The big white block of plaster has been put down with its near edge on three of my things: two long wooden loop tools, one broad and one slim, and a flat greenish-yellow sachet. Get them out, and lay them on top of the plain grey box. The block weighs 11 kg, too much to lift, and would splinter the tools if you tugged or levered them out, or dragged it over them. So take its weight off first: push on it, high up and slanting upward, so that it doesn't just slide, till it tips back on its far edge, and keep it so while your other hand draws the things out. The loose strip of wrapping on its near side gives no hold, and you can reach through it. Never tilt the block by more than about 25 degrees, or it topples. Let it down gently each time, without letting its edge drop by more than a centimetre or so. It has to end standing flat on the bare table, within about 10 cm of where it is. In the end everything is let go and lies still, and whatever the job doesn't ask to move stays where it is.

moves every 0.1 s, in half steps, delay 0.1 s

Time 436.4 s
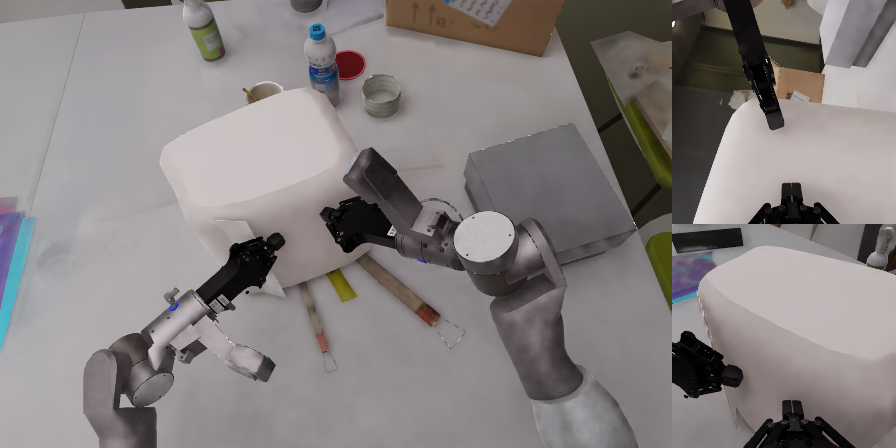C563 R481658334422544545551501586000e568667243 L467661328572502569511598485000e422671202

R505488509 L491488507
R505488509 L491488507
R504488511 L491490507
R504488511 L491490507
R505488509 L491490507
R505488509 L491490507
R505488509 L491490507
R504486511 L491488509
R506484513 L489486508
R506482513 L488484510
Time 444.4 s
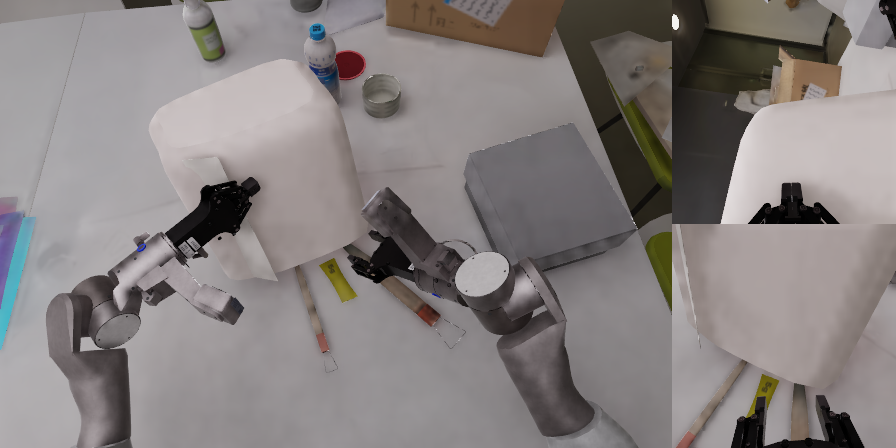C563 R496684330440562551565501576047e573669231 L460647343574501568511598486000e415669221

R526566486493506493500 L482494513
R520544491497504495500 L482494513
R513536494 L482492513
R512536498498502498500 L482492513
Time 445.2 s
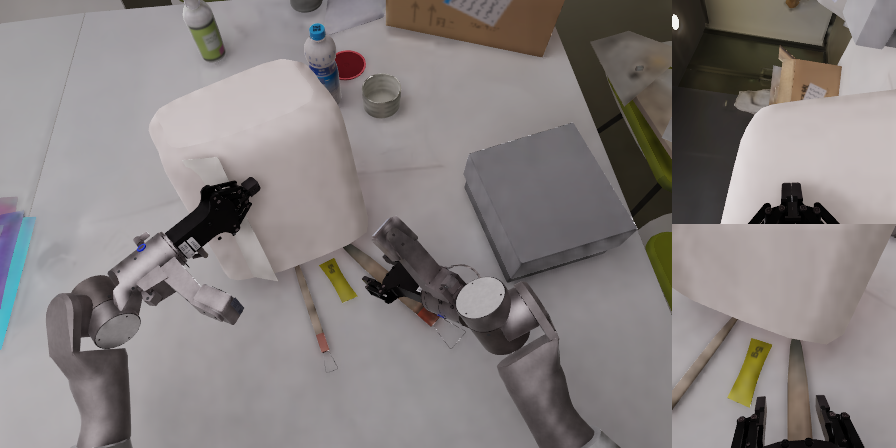C563 R501700328445566550568501574047e575670224 L460647343574501568511598486000e415669221

R508516499500502498500 L482494513
R508516499 L482494513
R506514499 L482492513
R505516497 L482492513
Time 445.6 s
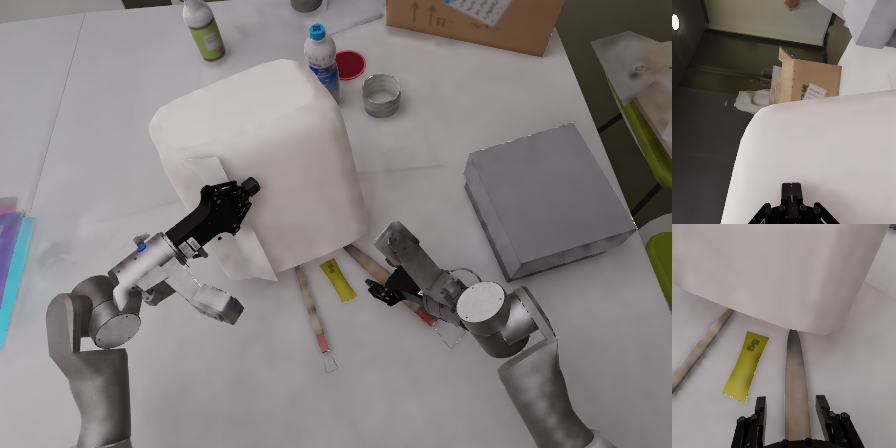C563 R502703327446567551568500573047e575670222 L460647343574501568511598486000e415669221

R504510499 L482494513
R504506499 L482494513
L482492513
L482492513
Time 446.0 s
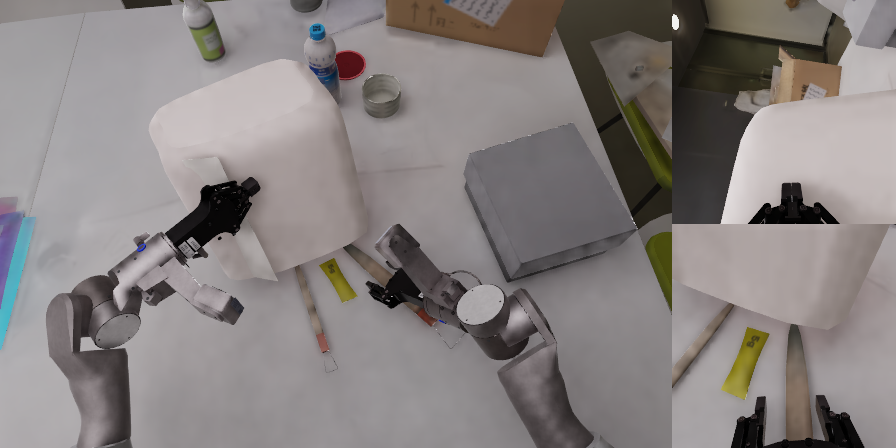C563 R502705327446567551568500573047e575670222 L460647343574501568511598486000e415669221

L482494513
L482494513
L482492513
L482492513
L482494513
L482494513
R502504500 L482492513
R504510503 L482492513
R506512503 L482494513
R506512501 L482494513
R504512501 L482492513
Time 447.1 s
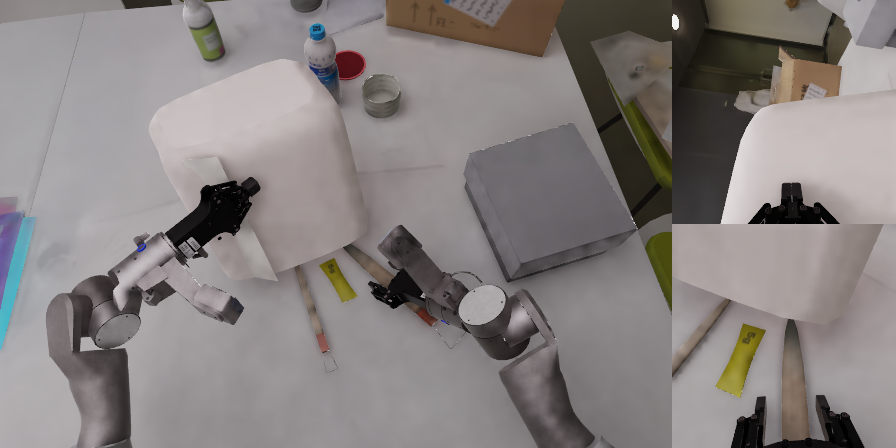C563 R503707328446567551568500573047e575670222 L460647343574501568511598486000e415669221

R504510501 L482492513
R502508500 L482494513
R500510500 L482494513
R500510500 L482492513
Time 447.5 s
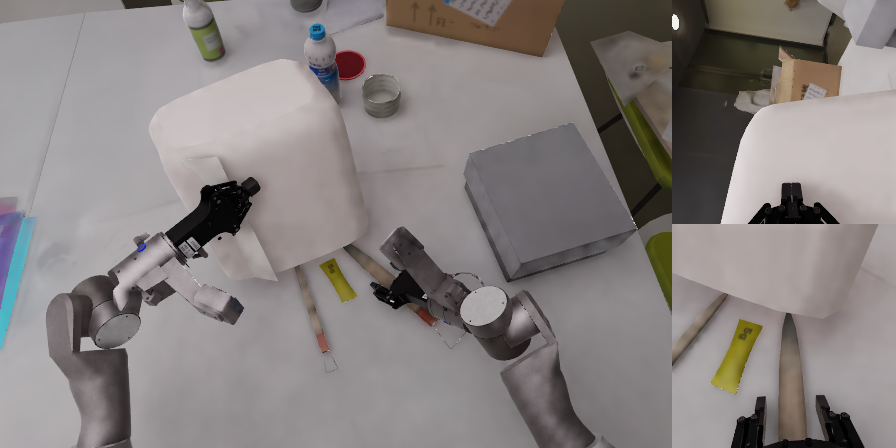C563 R504709328446567551568500573047e575670221 L460647343574501568511598486000e415669221

R498510498 L482492513
R498510498 L482494513
R496510497 L482494513
R496510499 L482492513
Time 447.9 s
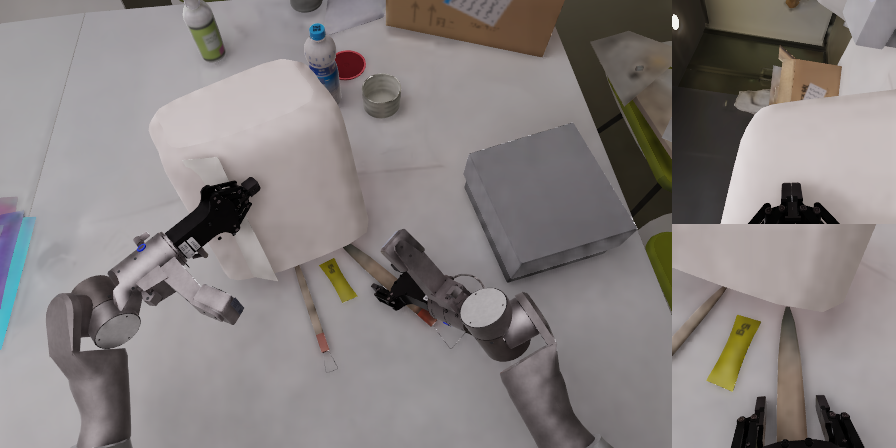C563 R505711328446567551568499573047e575670221 L460647343574501568511598486000e415669221

R496510497 L482492513
R500500500 L482494513
R500500500500500500500 L482494513
L482492513
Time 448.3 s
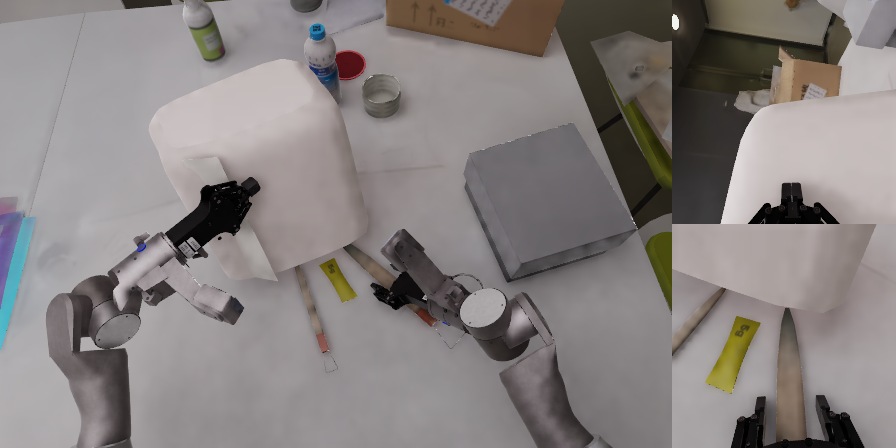C563 R504711328446566552568499573047e575670221 L460647343574501568511598486000e415669221

L482492513
L482494513
R500504500 L482494513
R500502500500500500460 L482492513
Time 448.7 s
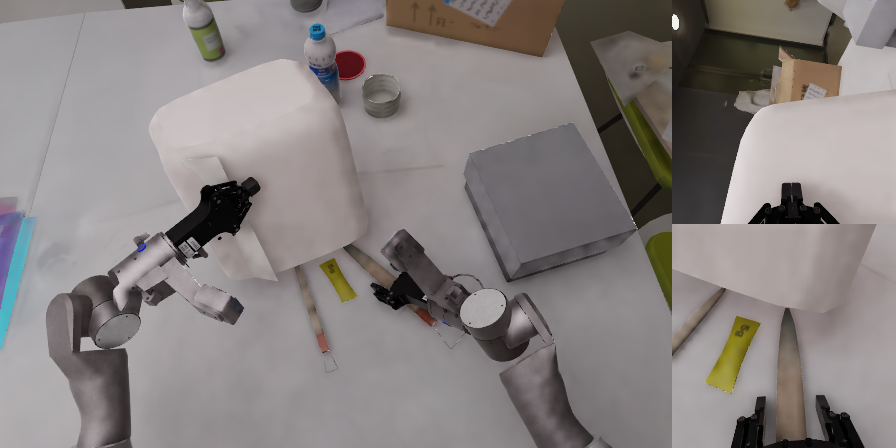C563 R504711328446566552568499573047e575670221 L460647343574501568511598486000e415669221

R500502498500500500460 L482492513
R498502498500500500465 L482494513
R498502498500500500474 L482494513
R498502498500500500474 L482492513
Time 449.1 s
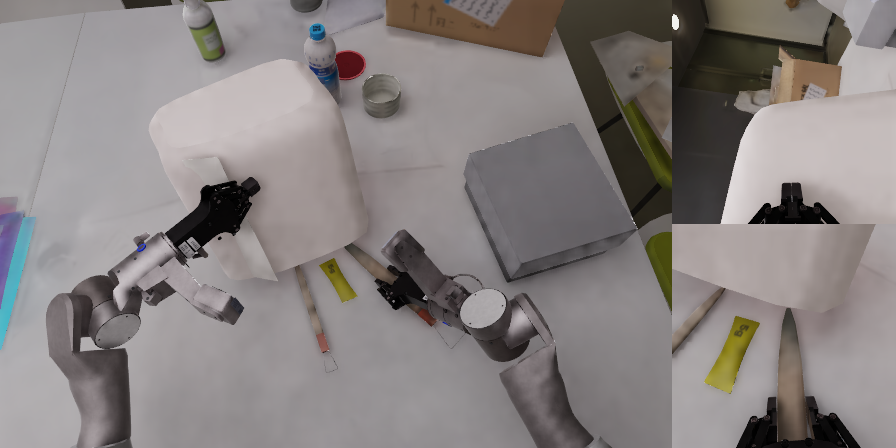C563 R504711329446566552569499573027e575670221 L460647343574501568511598486000e415669221

R498502498500500500474 L482492513
L482494513
L482494513
L482492513
L482492513
L482494513
L482494513
L482492513
L482492513
R516488490 L482494513
R531476482 L482494513
R556458480 L482492513
R570450476502502500490 L482492513
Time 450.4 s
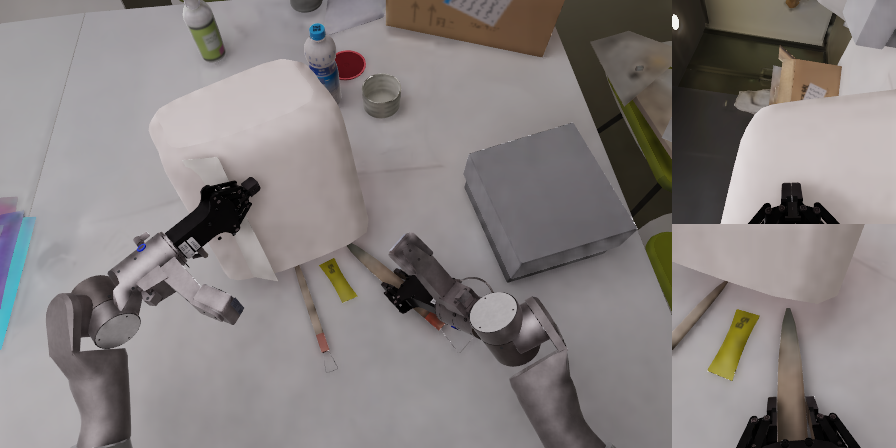C563 R507710326446566551568499573027e577669219 L460647343574501568511598486000e415669221

R583436484502506500490 L482494513
R585428488500506500490 L482494513
R581416510502506498490 L482492513
R577412526504506499490 L482492513
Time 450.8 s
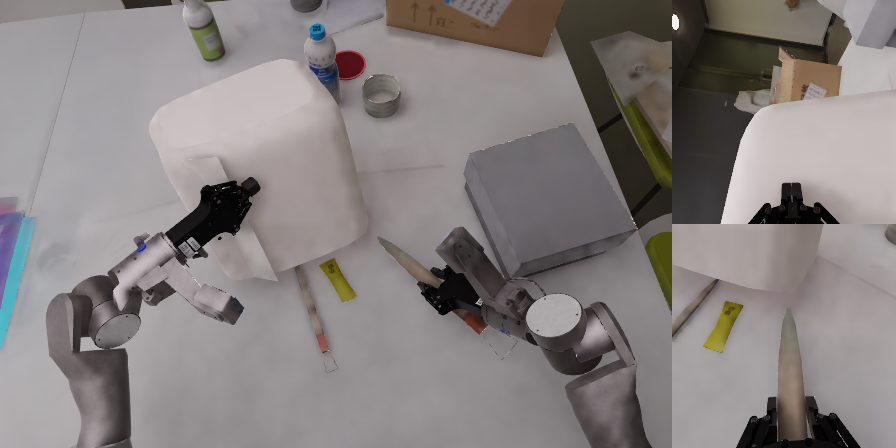C563 R524697322447567552571501571027e588665214 L460647343574501568511598486000e415669221

R572412549504506499490 L482494513
R570416563504506499490 L482494513
R559432567504506501490 L482492513
R551450564504506501490 L482492513
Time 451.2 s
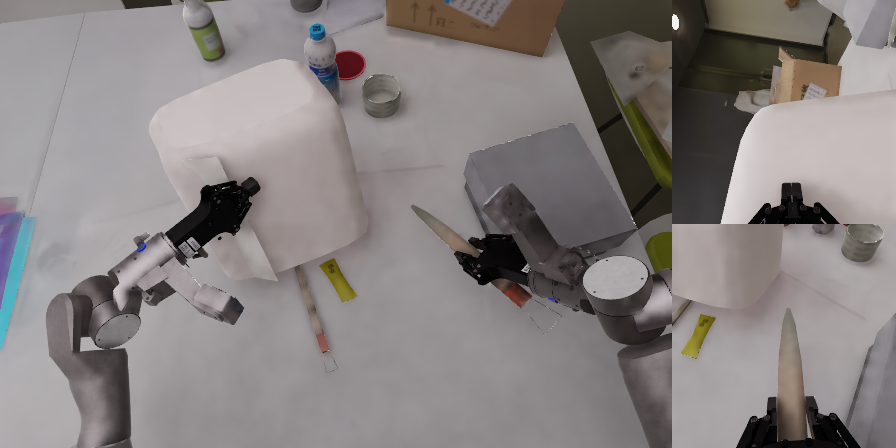C563 R538682330449567554573500568027e595661220 L460647343574501568511598486000e414669221

R546460559504506501490 L482494513
R529470539 L482494513
R531478539 L482492513
R539484548500502500490 L482492513
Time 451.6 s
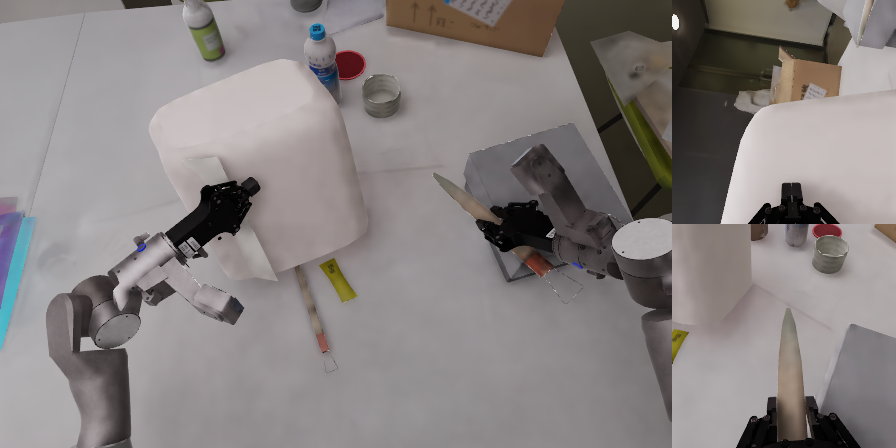C563 R545676339451566557576499565027e597658227 L460647343574501568511598486000e414669221

R550482560502504498490 L482494513
R530482541 L482494513
R533492537502504500490 L482492513
R542502545 L482492513
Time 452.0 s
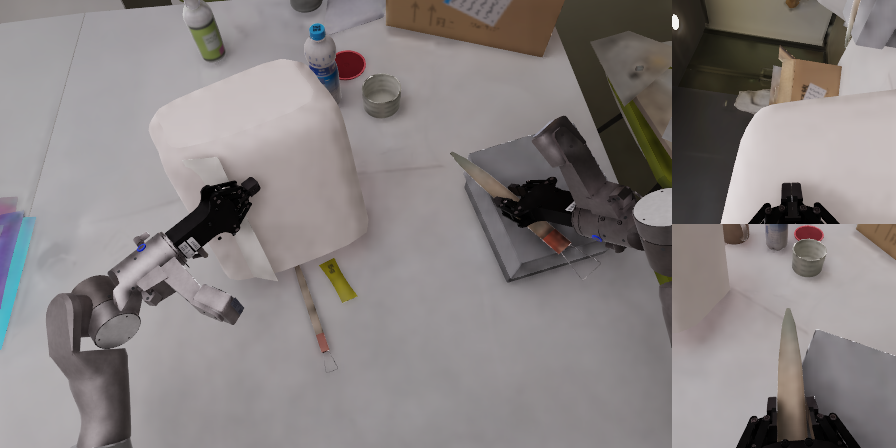C563 R554674348453566558577499564027e599655235 L460647343574501568511598486000e414669221

R548504547500504500490 L482494513
R535500536 L482494513
R525506524 L482492513
R521514519 L482492513
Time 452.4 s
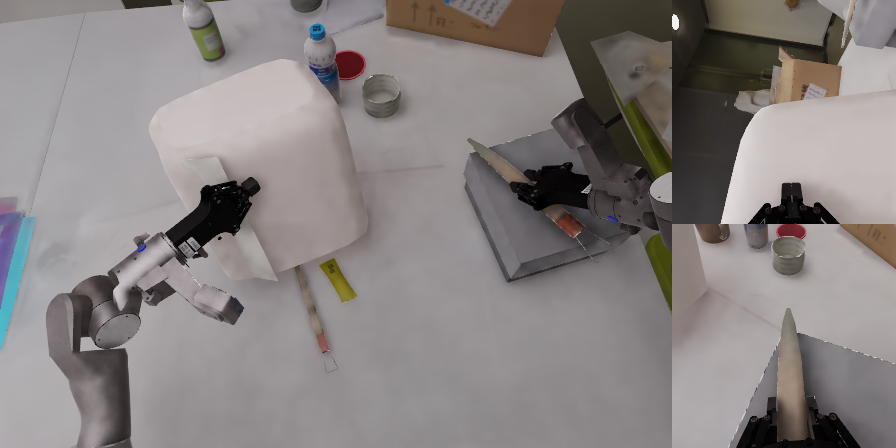C563 R561676355454567558578500562027e599653239 L460647343574501568511598486000e414669221

R520516517 L482494513
R514512514 L482494513
R512508512 L482492513
R509506509 L482492513
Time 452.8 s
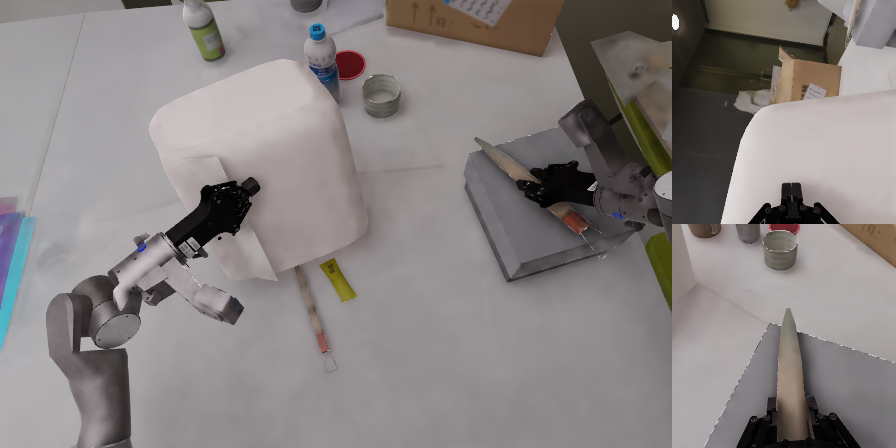C563 R565680358454567558578500562027e599652240 L460647343574501568511598486000e414669221

R507504509 L482494513
R507504509 L482494513
R507502509 L482492513
R507502509 L482492513
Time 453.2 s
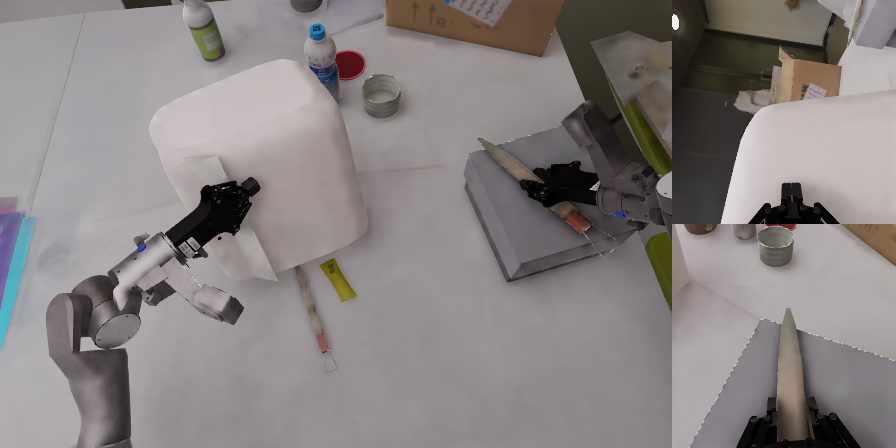C563 R568682360454567558578500562027e599652241 L460647343574501568511598486000e414669221

R503500507 L482494513
R499496504 L482494513
R497496504 L482492513
R497496504 L482492513
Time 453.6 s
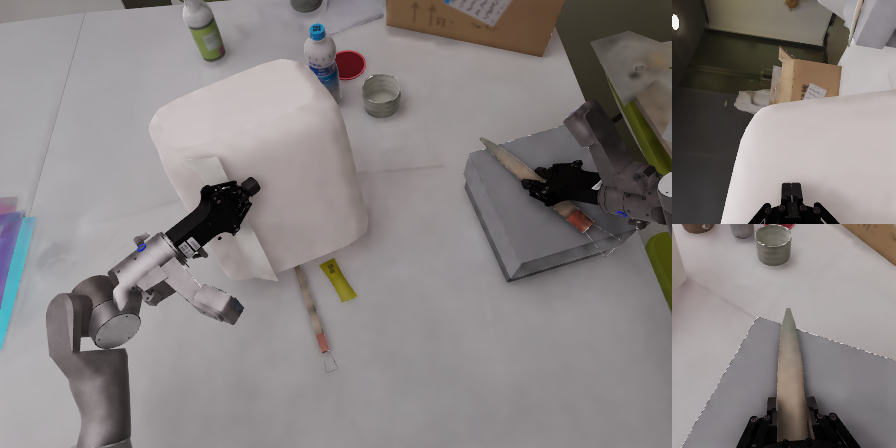C563 R568683361454567558578500562027e599651242 L460647343574501568511598486000e414669221

R498496502 L482494513
R498496502 L482494513
R498496502 L482492513
R498496502 L482492513
R498496502 L482494513
L482494513
L482492513
L482492513
L482494513
R500500500500500500514 L482494513
R500500500500500500512 L482492513
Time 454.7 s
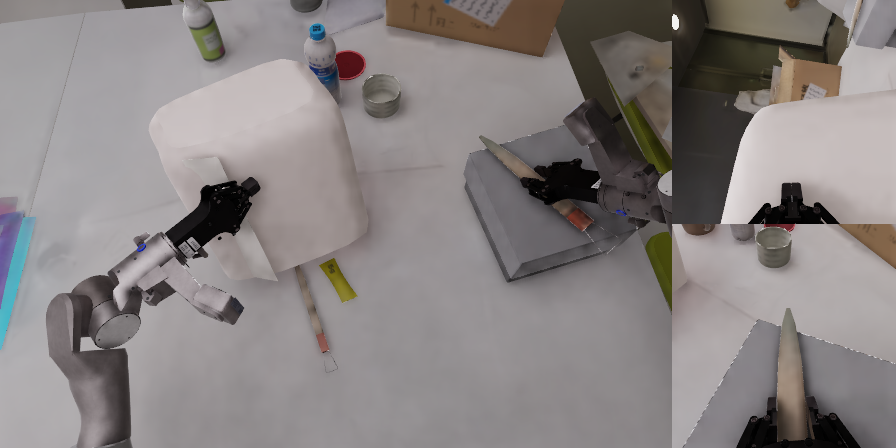C563 R568682361454566559578499562027e599651242 L460647343574501568511598486000e414669221

R500500500500500500509 L482492513
L482494513
L482494513
L482492513
L482492513
R496480497 L482494513
R494460497 L482494513
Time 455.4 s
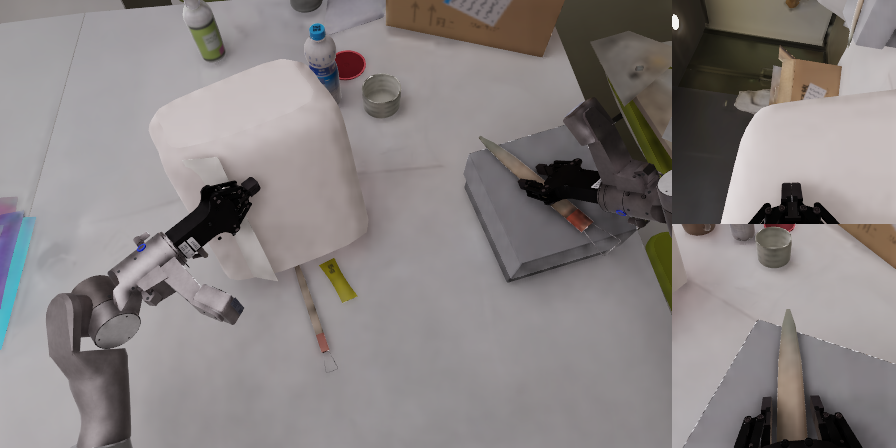C563 R568682361454567558578500562036e599652242 L460647343574501568511598486000e414669221

R471462488502502500500 L482492513
R449476476502504500500 L482492513
R444494471 L482494513
R446502472500502500511 L482494513
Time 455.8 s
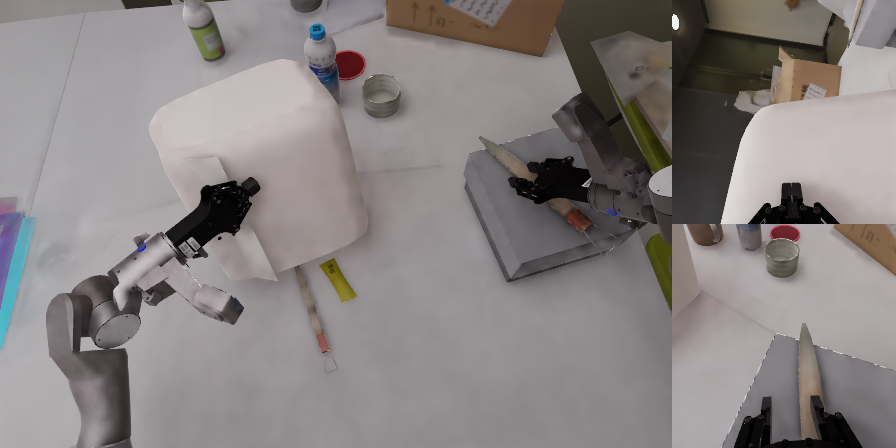C563 R561676357454566559579499561036e598653240 L460647343574501568511598486000e414669221

R442508469500504500511 L482492513
R432510466500504502508 L482492513
R434514466 L482494513
R434516468500502500500 L482494513
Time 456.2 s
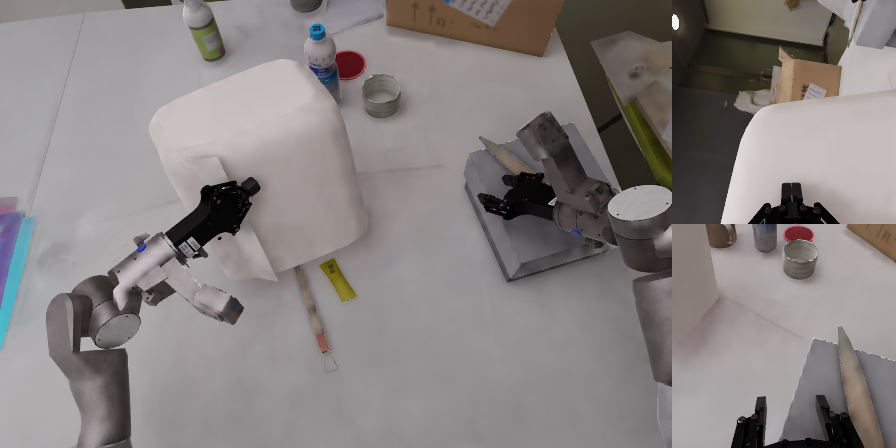C563 R550677352456566560581499559047e594658237 L460647343574501568511598486000e414669221

R434520466 L482492513
R434520466500502502500 L482492513
R434522466500504502500 L482494513
R432522466 L482494513
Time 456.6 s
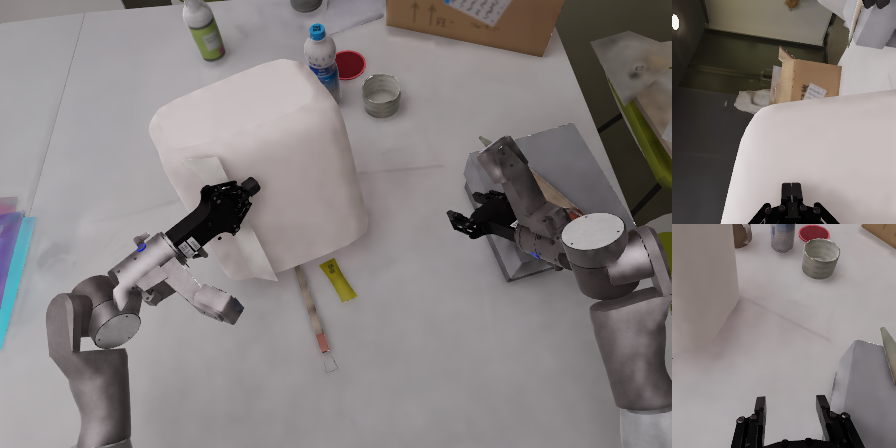C563 R536680346458566562582499557048e585664232 L460647343574501568511598486000e414669221

R432522466498502500500 L482492513
R434524466 L482492513
R432524466498502502500 L482494513
R436526466 L482494513
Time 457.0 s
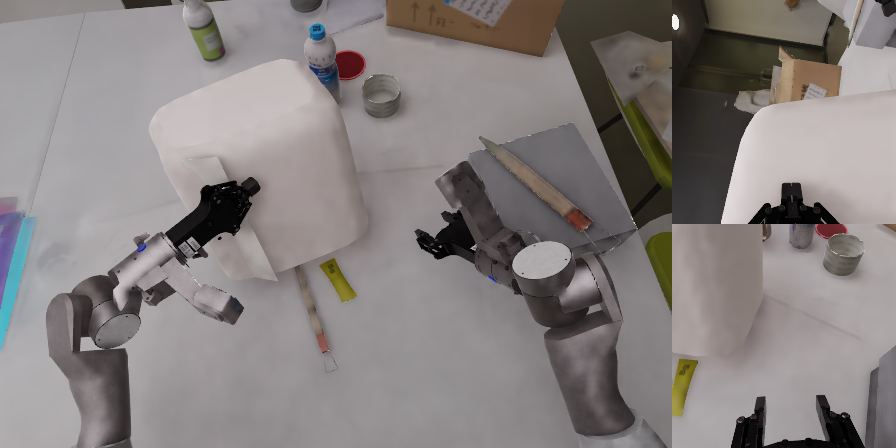C563 R523684340459566563583499555048e576669227 L460647343574501568511598486000e414669221

R435526464498504502500 L482492513
R437528464 L482492513
R433530464498502502500 L482494513
R436530466 L482494513
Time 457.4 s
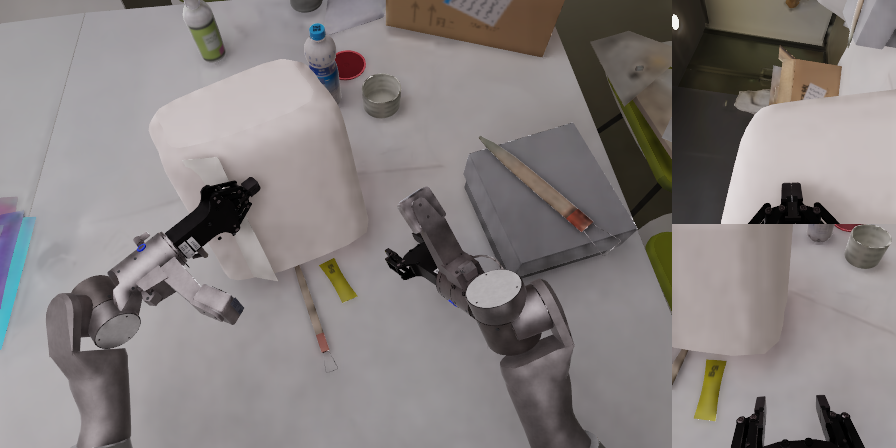C563 R511689333461567564585499553048e567672222 L460647343574501568511598486000e414669221

R434530466500502502500 L482492513
R438534467 L482492513
R437538464496502501500 L482494513
R444534469496504499500 L482494513
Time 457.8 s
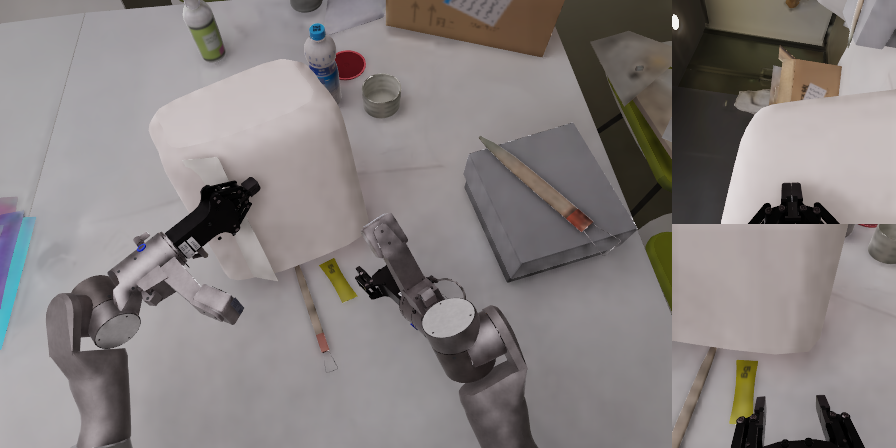C563 R500694328462566565586499552048e558673216 L460647343574501568511598486000e414669221

R461524478 L482492513
R470524481e499500492 L482492513
R478526487e507500495 L482494513
R480528487 L482494513
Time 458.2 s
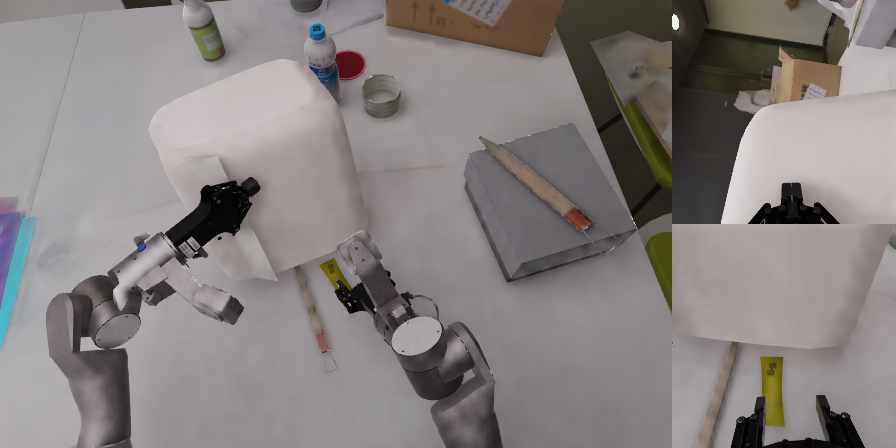C563 R490699324463566565587500550048e553673212 L460647343574501568511598486000e414669221

R485522490 L482492513
R487520490 L482492513
R489516492 L482494513
R491516493e516500504 L482494513
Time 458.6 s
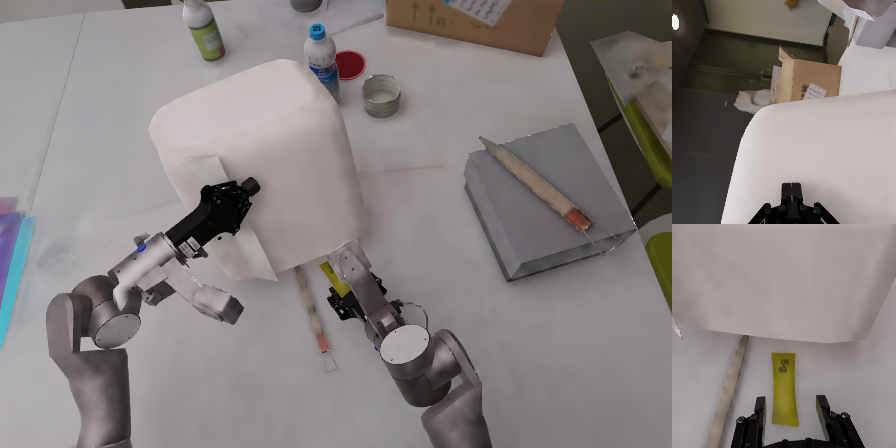C563 R487702322463567565586500550048e552673212 L460647343574501568511598486000e414669221

R491514493e519500507 L482492513
R495512495 L482492513
R493512495 L482494513
R497510495 L482494513
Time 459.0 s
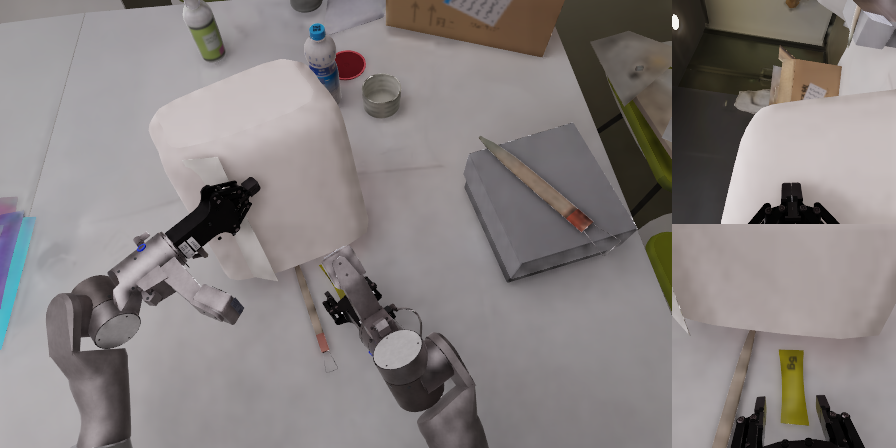C563 R485704321463567565586500550048e554673212 L460647343574501568511598486000e414669221

R499506496 L482492513
R502504498 L482492513
L482494513
R502504500 L482494513
R502504500 L482492513
L482492513
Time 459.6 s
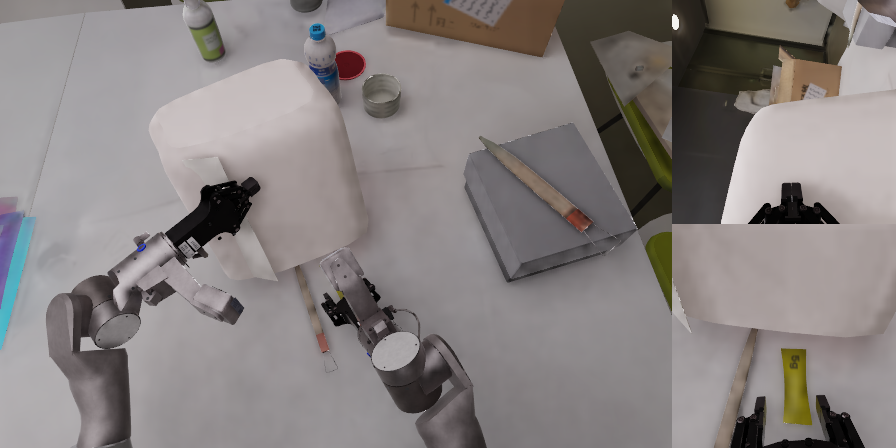C563 R485705321463567564586500550048e554673212 L460647343574501568511598486000e414669221

L482494513
L482494513
R498510512 L482492513
R497516520500498500500 L482492513
R497514520 L482494513
R499512518 L482494513
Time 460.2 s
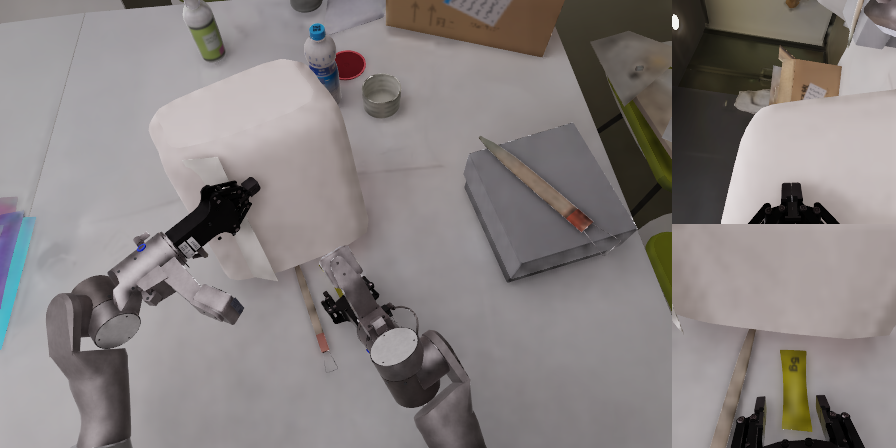C563 R484707323462567564586500551048e554673214 L460647343574501568511598486000e414669221

R500512514e521500523 L482492513
R498510512e523500526 L482492513
R501510508 L482494513
R499510504 L482494513
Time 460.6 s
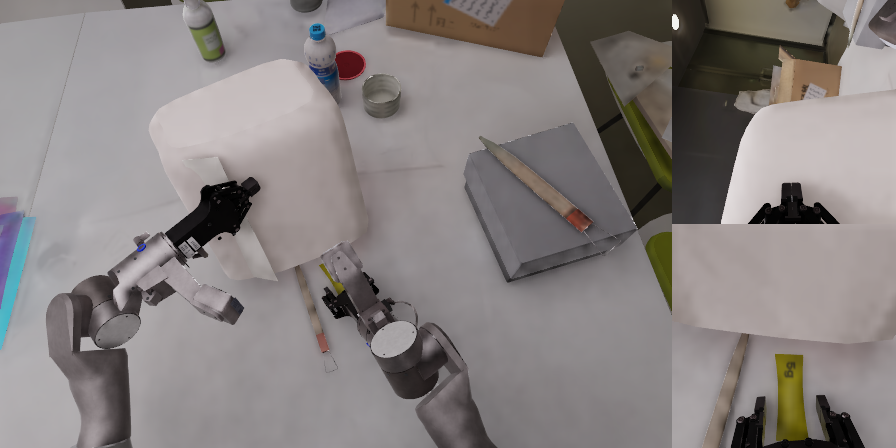C563 R484710325462567564586500551048e556673218 L460647343574501568511598486000e414669221

R500512502 L482492513
R498512500 L482492513
R498508498500498500460e513500508 L482494513
R499508496500498500460e513500508 L482494513
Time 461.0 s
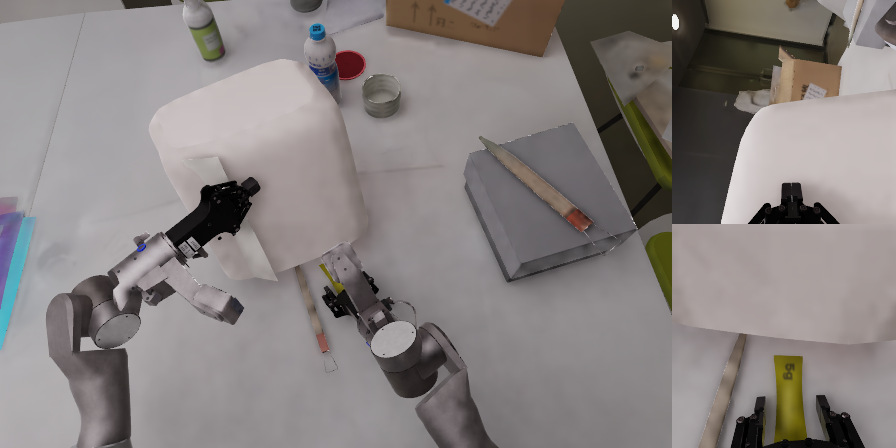C563 R484711326462566565586500551048e556673218 L460647343574501568511598486000e414669221

R501508496498498500465 L482492513
R501506496498498500472 L482492513
R501506496498498500472 L482494513
R501506496498500498472 L482494513
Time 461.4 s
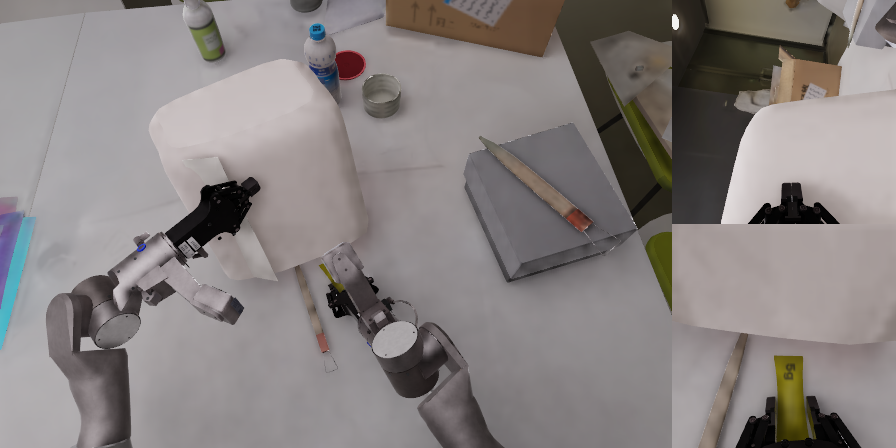C563 R484711326461566565586500551029e558673219 L460647343574501568511598486000e414669221

R501506496 L482492513
R501506496 L482492513
R501506496 L482494513
R500506498 L482494513
R500506498 L482492513
R501506496 L482492513
R501506496 L482494513
R501506496 L482494513
R515490492 L482492513
R530474486 L482492513
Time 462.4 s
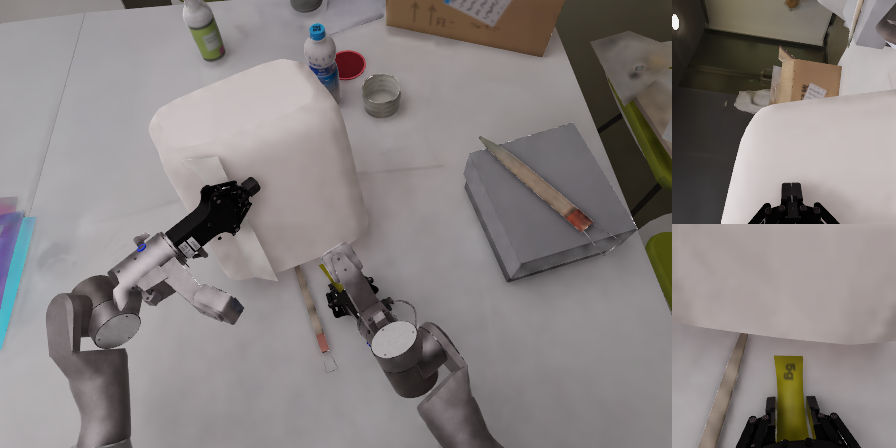C563 R485711326462566564586500552029e559673219 L460647343574501568511598486000e414669221

R555456496 L482494513
R572440507502498502490 L482494513
R591434515504496501490 L482492513
R600432523504496501477 L482492513
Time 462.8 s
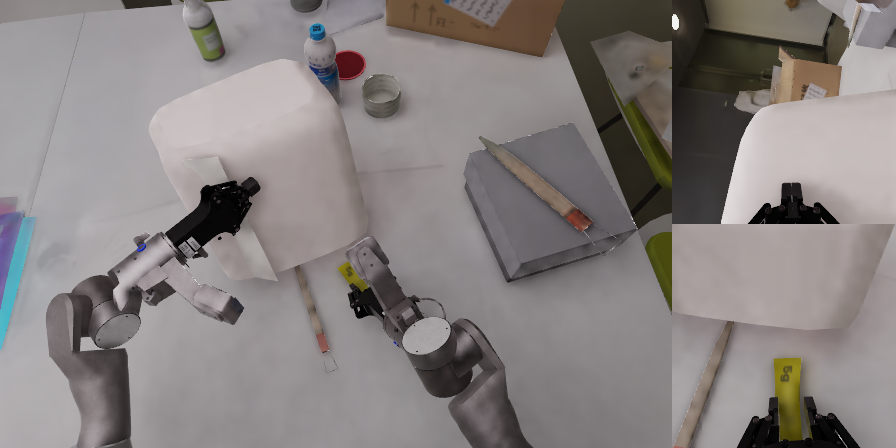C563 R496704324460568562585501553014e567672218 L460647343574501568511598486000e414669221

R588442523 L482494513
R575448525506500499500 L482494513
R500500500500500500500 L482492513
R500500500 L482492513
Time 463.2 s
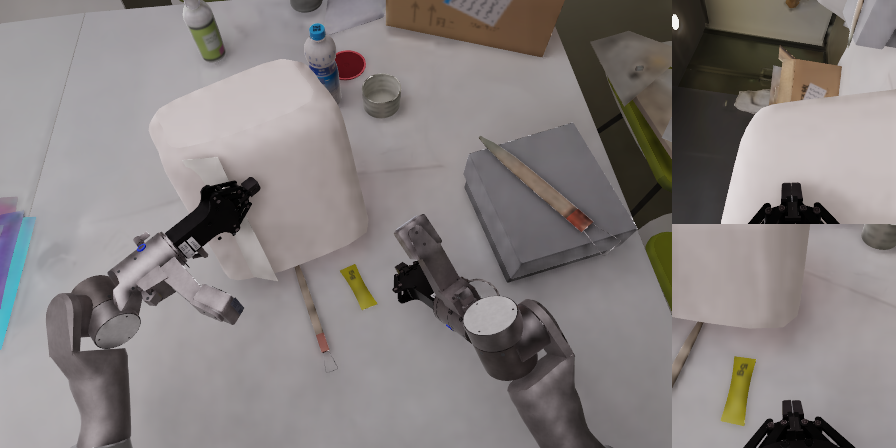C563 R511696327460568562584500554000e578669219 L460647343574501568511598486000e414669221

R497492495 L482494513
R513484510 L482494513
R499490504 L482492513
R499490504 L482492513
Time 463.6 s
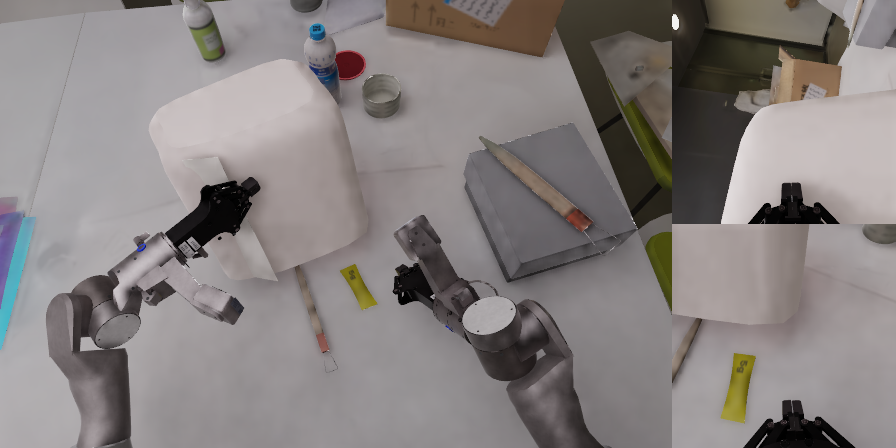C563 R511697326460569561584501555000e577669219 L460647343574501568511598486000e414669221

R480502497504502501514 L482494513
R461512488506506501514 L482494513
R449522476502506502529 L482492513
R453522477500506502520 L482492513
R462516484502504502511 L482494513
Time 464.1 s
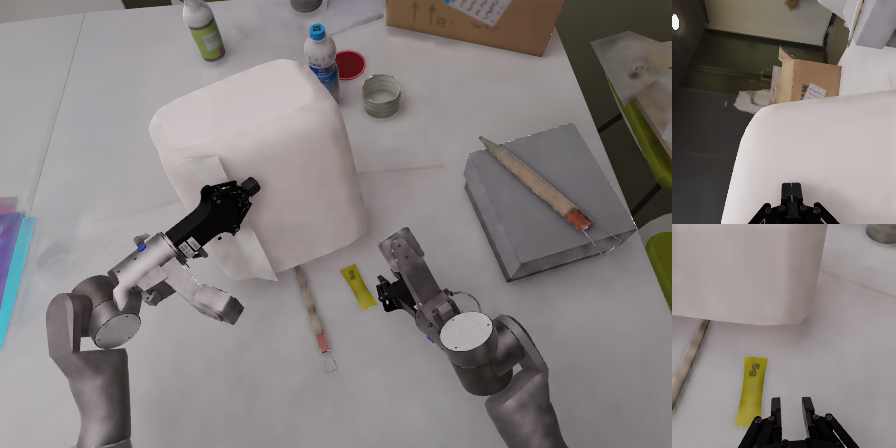C563 R505699324462567564586500551024e572671215 L460647343574501568511598486000e414669221

R475510490 L482494513
R481508493500502500518 L482492513
R483506493502504500518 L482492513
R479506491502502502511 L482494513
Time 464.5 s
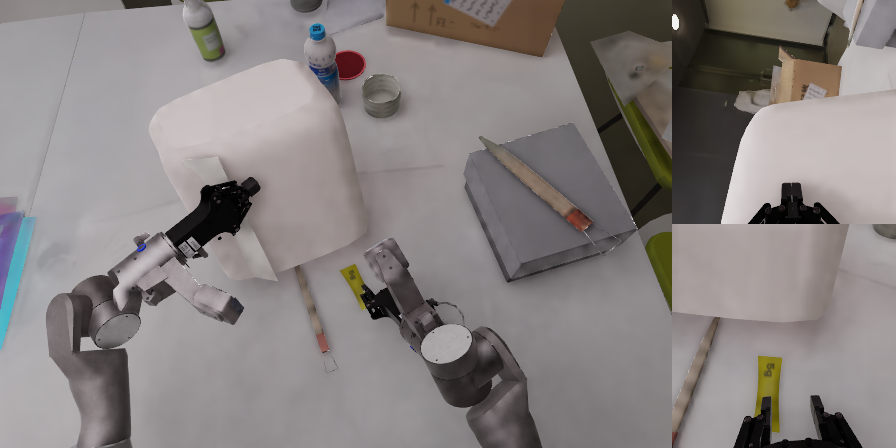C563 R500702322463566565587500549041e568672213 L460647343574501568511598486000e414669221

R483508493 L482494513
R486506496500502500500 L482492513
R486504496 L482492513
R485504494502502500500 L482494513
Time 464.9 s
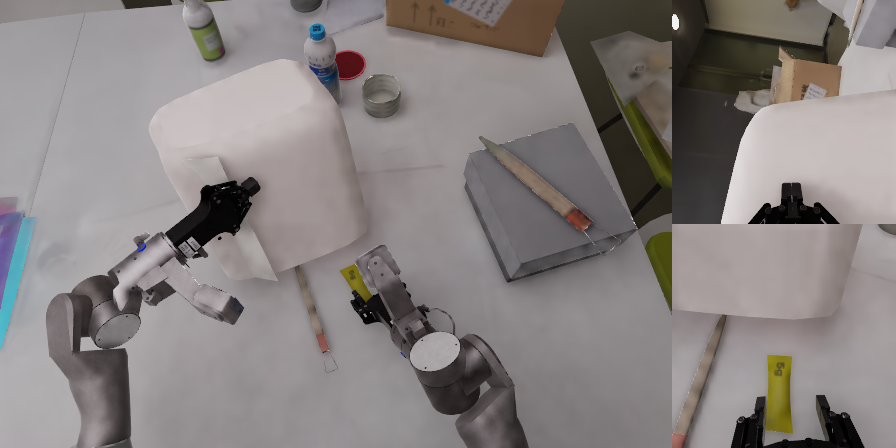C563 R497703321464566566588500548047e566672212 L460647343574501568511598486000e414669221

R486502496 L482494513
R492502497 L482492513
L482492513
L482494513
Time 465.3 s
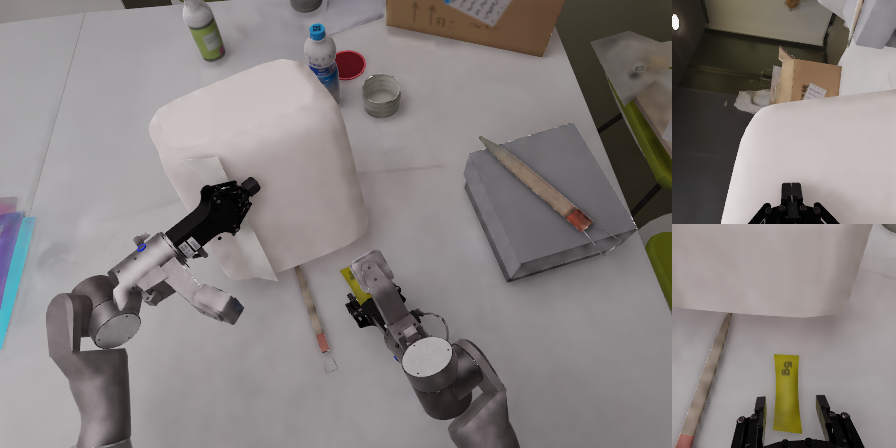C563 R495704320465566566588499548047e564672211 L460647343574501568511598486000e414669221

L482494513
L482492513
L482492513
L482494513
L482494513
R491510509500504500500 L482492513
R486518516 L482492513
R486518514498502502500 L482494513
R492514515 L482494513
R492512513498502500500 L482492513
